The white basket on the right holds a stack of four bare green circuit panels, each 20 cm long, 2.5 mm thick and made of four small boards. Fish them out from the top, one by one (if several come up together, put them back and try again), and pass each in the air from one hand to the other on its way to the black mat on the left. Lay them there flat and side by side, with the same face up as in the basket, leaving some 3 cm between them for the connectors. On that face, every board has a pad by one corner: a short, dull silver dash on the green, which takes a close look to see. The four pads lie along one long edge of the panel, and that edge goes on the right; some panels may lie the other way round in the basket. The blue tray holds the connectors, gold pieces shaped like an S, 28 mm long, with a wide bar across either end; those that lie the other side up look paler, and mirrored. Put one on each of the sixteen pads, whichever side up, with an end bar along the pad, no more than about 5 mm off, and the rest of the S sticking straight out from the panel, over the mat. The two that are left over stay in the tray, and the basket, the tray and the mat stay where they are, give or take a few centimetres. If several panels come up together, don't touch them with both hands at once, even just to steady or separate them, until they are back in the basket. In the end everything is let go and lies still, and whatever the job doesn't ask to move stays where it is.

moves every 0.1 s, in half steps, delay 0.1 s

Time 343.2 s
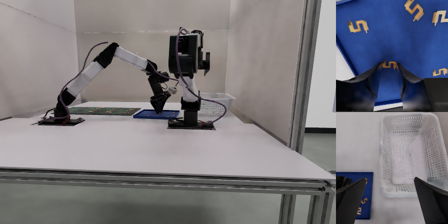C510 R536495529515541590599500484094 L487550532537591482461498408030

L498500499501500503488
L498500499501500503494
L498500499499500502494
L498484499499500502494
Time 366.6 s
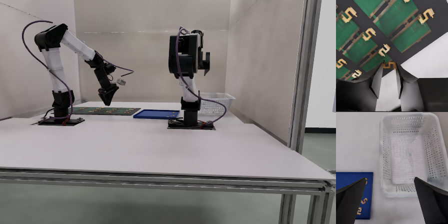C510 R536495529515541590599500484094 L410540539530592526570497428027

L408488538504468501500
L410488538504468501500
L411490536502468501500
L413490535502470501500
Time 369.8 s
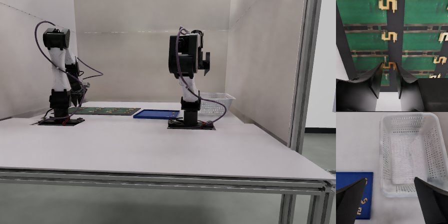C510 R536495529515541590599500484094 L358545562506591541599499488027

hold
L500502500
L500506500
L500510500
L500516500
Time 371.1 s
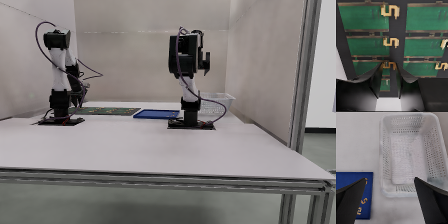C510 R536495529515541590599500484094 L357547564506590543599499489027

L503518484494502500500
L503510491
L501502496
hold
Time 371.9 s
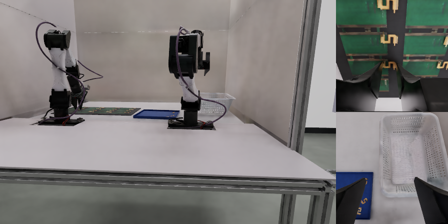C510 R536495529515541590599500484094 L358550562506591540599498489036

hold
hold
hold
hold
L500486500
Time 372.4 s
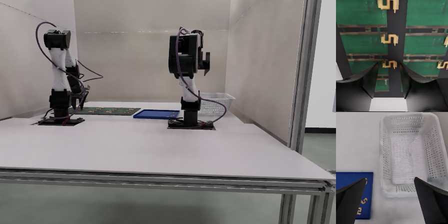C510 R536495529515541590599500484094 L358550562506591540599498489044

L500472500
L500466500
L501460504
L501448509
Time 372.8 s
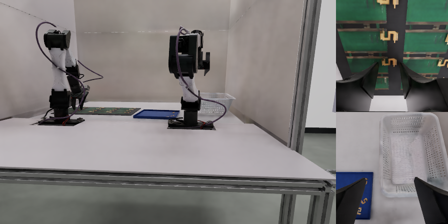C510 R536495529515541590599500484094 L358549561506592538599498490044

L505440510506502500500
L530440500508512501494
L555442490508520501494
L579454479506530500493
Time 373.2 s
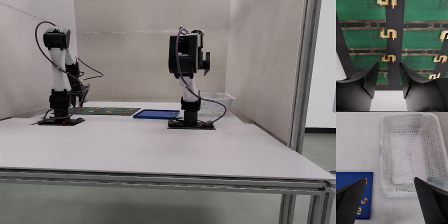C510 R536495529515541590599500484094 L359545561506592538599498488041

L590468468504534499500
L589486459500532500500
L589494453498532499500
L587490457498532499500
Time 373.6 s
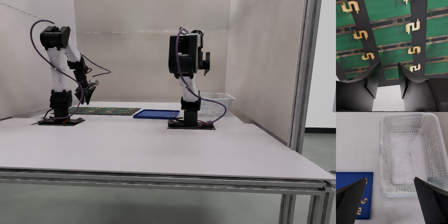C510 R536495529515541590599500484094 L373541558513591539596499471036

L583488457500530500500
L582488459501530498500
L583490457501528498500
L583490457499528497500
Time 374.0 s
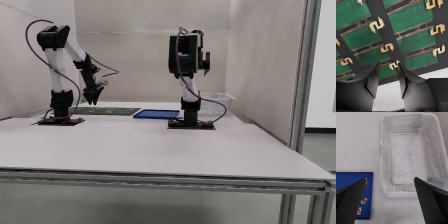C510 R536495529515541590599500484094 L386541552520591536588499453036

L583490457498526499500
L583490457498526499500
L580492458500524500500
L580490458501524498500
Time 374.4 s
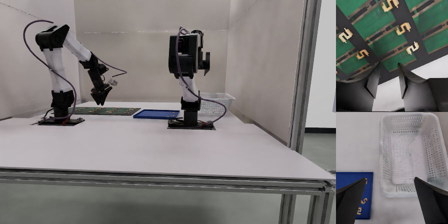C510 R536495529515541590599500484094 L400541547525592531578499438036

L582490461501524498500
L580490465501524498500
L583490468501524498500
L587488471501524496500
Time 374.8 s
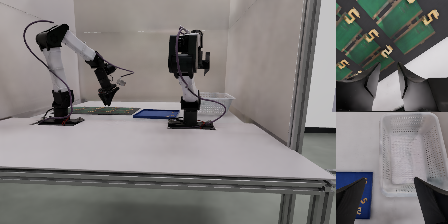C510 R536495529515541590599500484094 L413541539530592525567499425036

L591484477501524496500
L594480480504526495500
L598480482505526493500
L597482479505526493500
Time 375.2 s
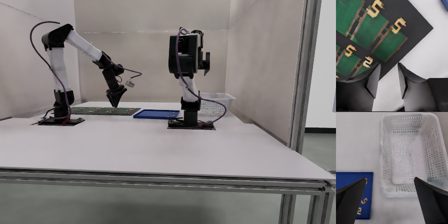C510 R536495529515541590599500484094 L425542533532593519553499415036

L598484480503526492500
L601482478503526492500
L601482478503526492500
L602482475503528492500
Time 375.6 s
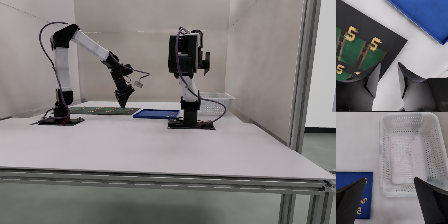C510 R536495529515541590599500484094 L438542529535593513539499408036

L603482473503530492500
L601484472501530492500
L600486470500532494500
L599486467500534494500
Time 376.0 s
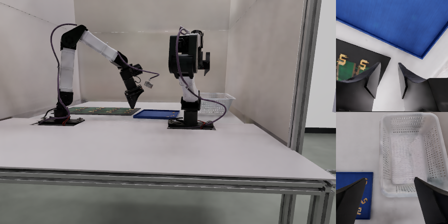C510 R536495529515541590599500484094 L452542524537592509526499403036

L598486463498536495500
L596488457498538495500
L594488457497538497500
L590490455495538496500
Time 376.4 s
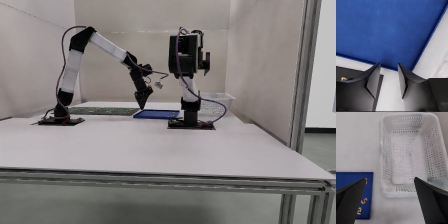C510 R536495529515541590599500484094 L466542520539592504510500400036

L591492454494538498500
L589494453494538498500
L587496452494538498500
L578500453494538500500
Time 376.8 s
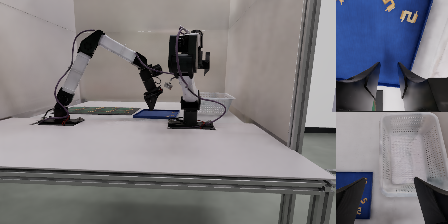C510 R536495529515541590599500484094 L480543515540592498493500400036

L566500458494534500500
L554500462494530500500
L542498466494524500500
L536496470494520500500
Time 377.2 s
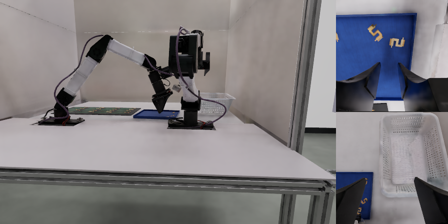C510 R536495529515541590599500484094 L491545511538592492479500402036

L528492474494516498500
L523492476494516498500
L519490477494514498500
L523490476494514498500
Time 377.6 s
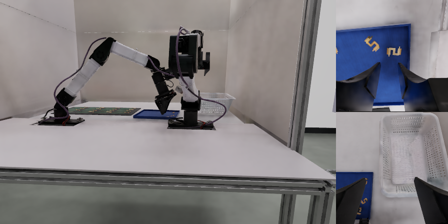C510 R536495529515541590599500484094 L494547509537592490474500404036

L525492477494514498500
L523492476494514498500
L519492477494512500500
L514490479492510499500
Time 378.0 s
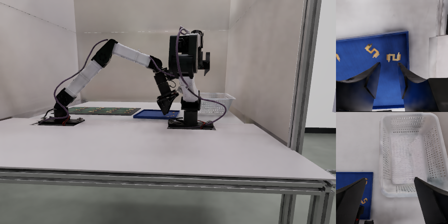C510 R536495529515541590599500484094 L497547508537592489470500405036

L510488482492508497500
L506488483492506497500
L505488485494506498500
L505488485494506498500
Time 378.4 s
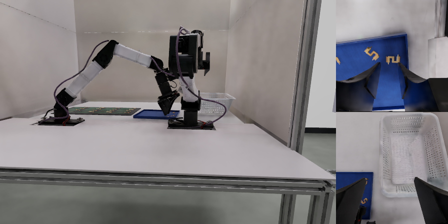C510 R536495529515541590599500484094 L498547508537592488468500405036

L505488485494506498500
L505488487494504498500
L506492489
L502496494
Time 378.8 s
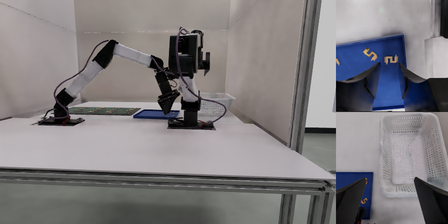C510 R536495529515541590599500484094 L498546506537592485467498406036

hold
hold
hold
hold
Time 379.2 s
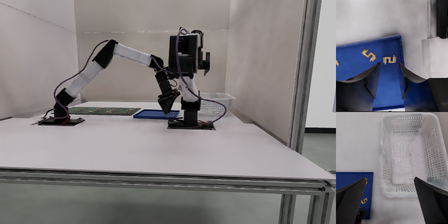C510 R536495529515541590599500484094 L499546506537592484466497406036

L501504503
L502508501
L502512501
L502516501
L502514501
L502518501
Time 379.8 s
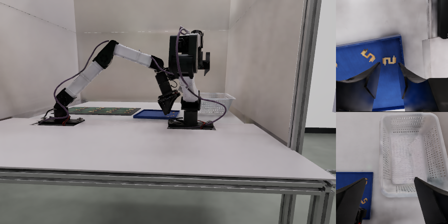C510 R536495529515541590599500484094 L499546506537592484466497406036

L500524500
L496526499
L494528498
L494526498
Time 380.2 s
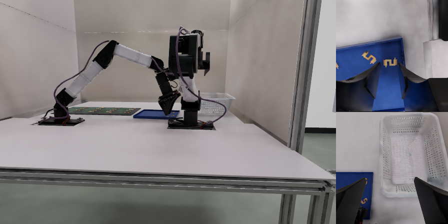C510 R536495529515541590599500484094 L499547506538591484466498406036

L496522499
L494520498
L494518500
L494518500
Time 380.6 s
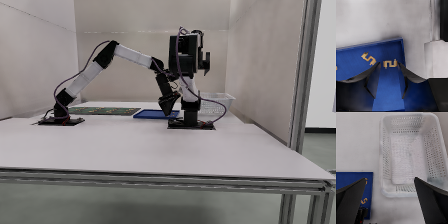C510 R536495529515541590599500484094 L500548506538591484466498406036

L494516500
L494514498
L498508499
hold
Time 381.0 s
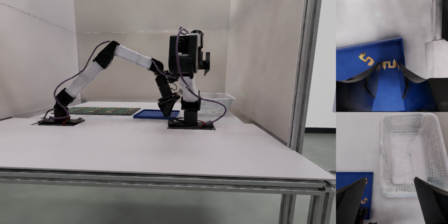C510 R536495529515541590599500484094 L499550506537592484466497406036

hold
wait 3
L500502500501500498494
L500502500501500498494
L500502500500500500488
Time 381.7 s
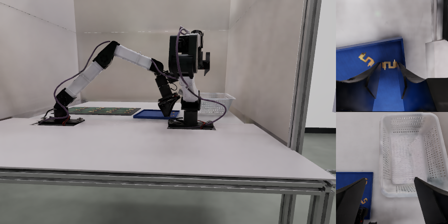C510 R536495529515541590599500484094 L499550506537592485466498406033

L499502497500500500488
L498502499500500500488
L496502501499500502488
L496502501499500502494
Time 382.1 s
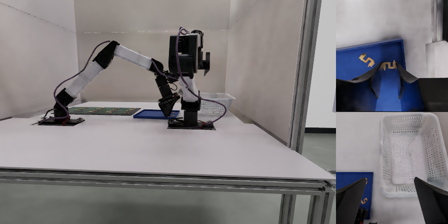C510 R536495529515541590599500484094 L499550506538591485466498406027

L496502501499500502494
L496486501499500502494
L496472501499500502504
L496468501
L496462499
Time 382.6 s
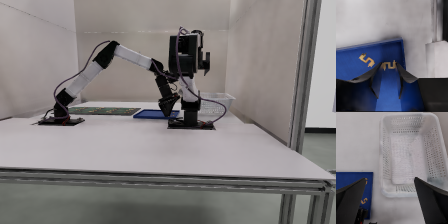C510 R536495529515541590599500484094 L499550506538591485466498406027

L500450500
L504440501
L489436507501494498500
L471440511501488498500
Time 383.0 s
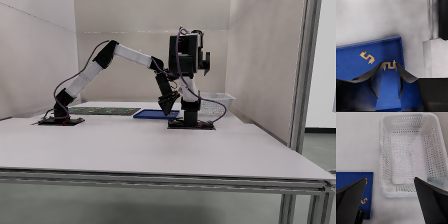C510 R536495529515541590599500484094 L499547505537592484466498406027

L440448521500478500500
L418444533501470498500
L427432540503466491500
L433432553507460486500
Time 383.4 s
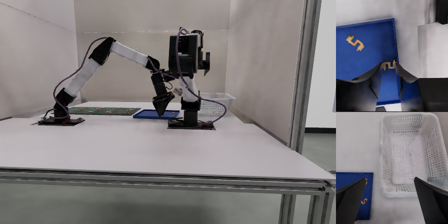C510 R536495529515541590599500484094 L489548504532593484471494404027

L434440555507458486500
L428452553507456487500
L426454554506456489500
L426454554508456490500
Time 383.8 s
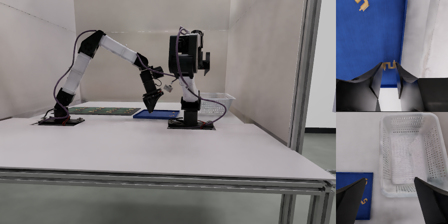C510 R536495529515541590599500484094 L475545509535593491488495401027

L426454554508456490500
L424456554508456490500
L420460552508456490500
L420462552507456492500
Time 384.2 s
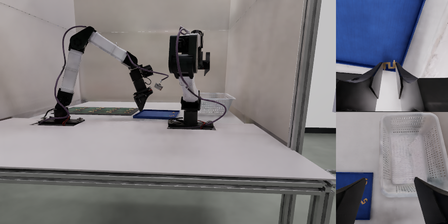C510 R536495529515541590599500484094 L462543514537593498506496400027

L418464552507456492500
L418466552507456492500
L415470548506458494500
L413472548508458494500
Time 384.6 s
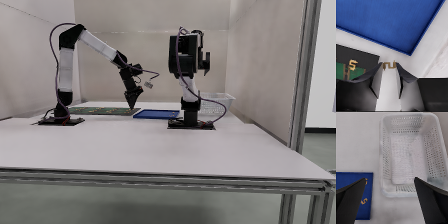C510 R536495529515541590599500484094 L449542519537593506524496403027

L413472548508458494500
L412474545508458496500
L411474547508458496500
L410478545505458498500
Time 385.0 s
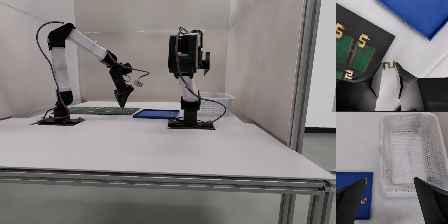C510 R536495529515541590599500484094 L435541524536592514541497409027

L407480541505460498500
L403482540504460499500
L401484535504460501500
L399484532504462501500
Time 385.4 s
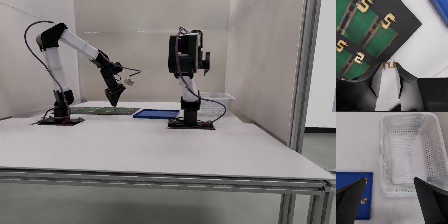C510 R536495529515541590599500484094 L423540529534591522558497419027

L398488530501462503500
L396488529501464503500
L399488528501466503500
L400490524501468503500
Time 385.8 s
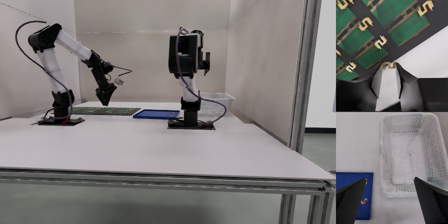C510 R536495529515541590599500484094 L408539535529591529574498433027

L403492521499470502500
L406492520499472502500
L407492518500472500500
L407492518500474500500
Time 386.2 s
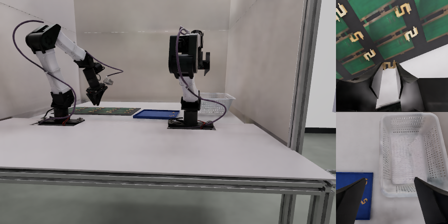C510 R536495529515541590599500484094 L393540540522591534586499448027

L409492519500474500500
L410494519500474500500
L412500520500474500500
L414504522500474500500
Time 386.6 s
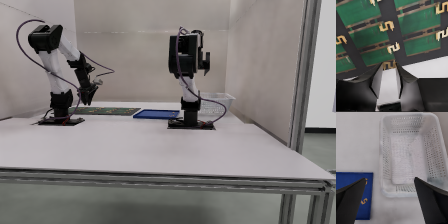C510 R536495529515541590599500484094 L379540543515591537593499464027

L420506527501476498500
L431506528504480499500
L443502531506484500500
L453496530508488501500
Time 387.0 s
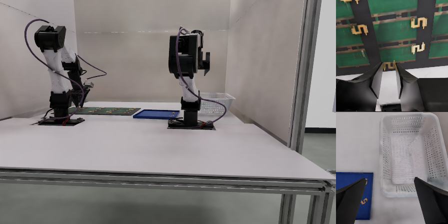C510 R536495529515541590599500484094 L367544544510593536598498479027

L461494526506490500500
L469490523506494500500
L473488522506494500500
L475486523509494499500
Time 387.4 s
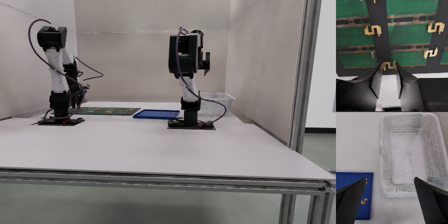C510 R536495529515541590599500484094 L362546546507593537599498484027

L474486525509494499500
L472486524506494500500
L473488522506494500500
L477486522506496500500
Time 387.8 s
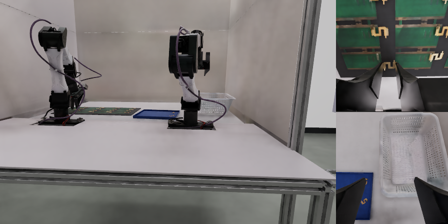C510 R536495529515541590599500484094 L360547546507593537599498488027

L479480522508498501500
L486478523508500501500
L489478519506500500500
L489478519506500500500
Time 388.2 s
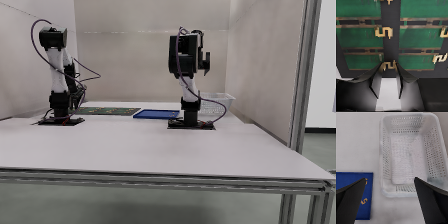C510 R536495529515541590599500484094 L358548547506592538599498489027

L489478519506500500500
L490480516
L495486509
L500496500
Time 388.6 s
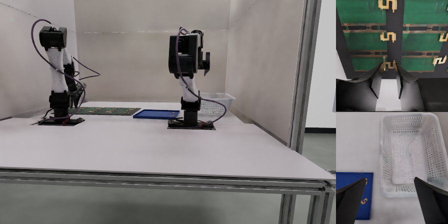C510 R536495529515541590599500484094 L357546550506591541599499489027

L501500496
L502500494
L501500496
hold
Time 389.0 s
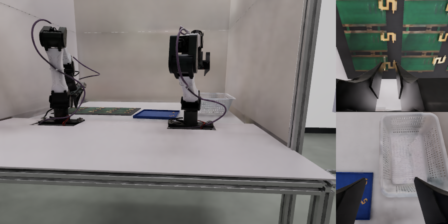C510 R536495529515541590599500484094 L357545549506591540599498489027

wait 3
L499502502
L499504502
L499510502
L499516504
L499522504
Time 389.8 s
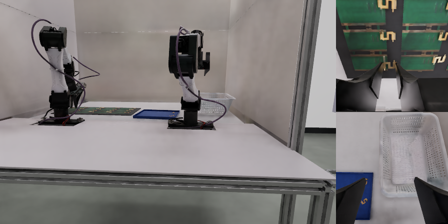C510 R536495529515541590599500484094 L357545549506591540599498489027

L499526504
L499524502
L501524498
L502522494
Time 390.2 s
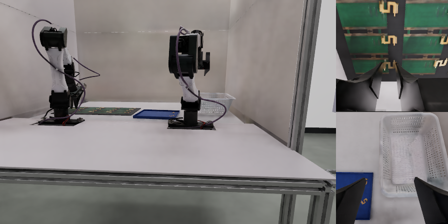C510 R536495529515541590599500484094 L357546551506591541599499489027

L501522490
L502522488
L503522486
L503520486
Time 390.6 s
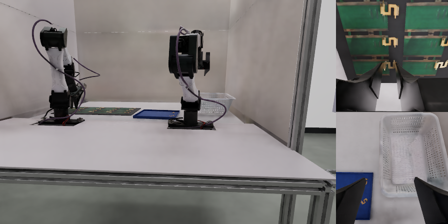C510 R536495529515541590599500484094 L356547551506591542599499489027

L502518488
L501510496
hold
hold
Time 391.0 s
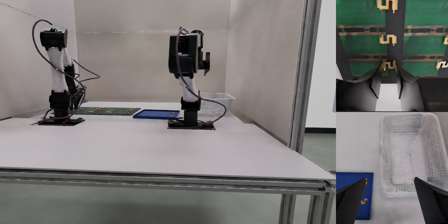C510 R536495529515541590599500484094 L357549550506591540599498489027

hold
hold
hold
hold
L501500498500500500518
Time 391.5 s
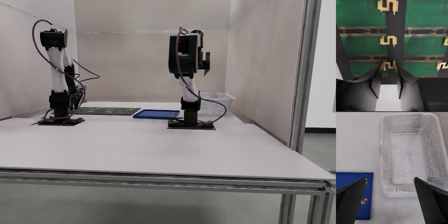C510 R536495529515541590599500484094 L357549550506591540599498489027

L501500498500500500518
L501500498500500500515
hold
hold
